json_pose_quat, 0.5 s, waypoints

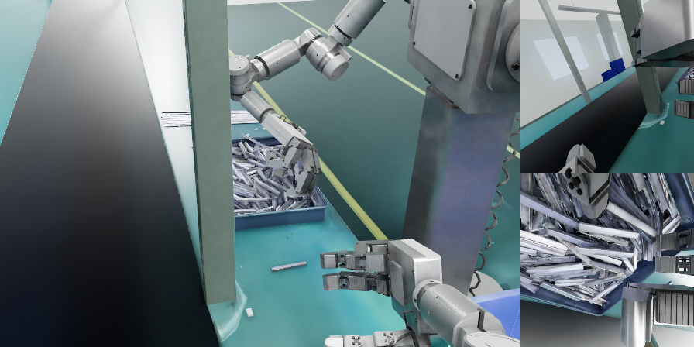R 360 -152 67, 30 17 -94, 14 -98 -13, 81, tips -59 -47 147, -83 -141 146, -59 -159 143, -5 -90 64. L 368 430 209, 94 1 -33, 1 -100 1, 128, tips -61 48 147, -94 190 126, -73 218 119, -11 105 32. Camera 510 944 710, -7 -87 -49, -100 8 0
{"right": {"position": [0.360, -0.152, 0.067], "rotation": [0.077, -0.983, -0.059, -0.157], "gripper": 0.081, "thumb": [-0.059, -0.047, 0.147], "index": [-0.083, -0.141, 0.146], "middle": [-0.059, -0.159, 0.143], "ring": [-0.005, -0.090, 0.064]}, "left": {"position": [0.368, 0.430, 0.209], "rotation": [0.000, -0.815, -0.005, -0.579], "gripper": 0.128, "thumb": [-0.061, 0.048, 0.147], "index": [-0.094, 0.190, 0.126], "middle": [-0.073, 0.218, 0.119], "ring": [-0.011, 0.105, 0.032]}}

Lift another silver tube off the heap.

{"right": {"position": [0.359, -0.151, 0.067], "rotation": [0.073, -0.982, -0.065, -0.162], "gripper": 0.084, "index": [-0.083, -0.140, 0.146], "ring": [-0.006, -0.090, 0.064]}, "left": {"position": [0.368, 0.430, 0.208], "thumb": [-0.062, 0.047, 0.147], "middle": [-0.074, 0.219, 0.119]}}
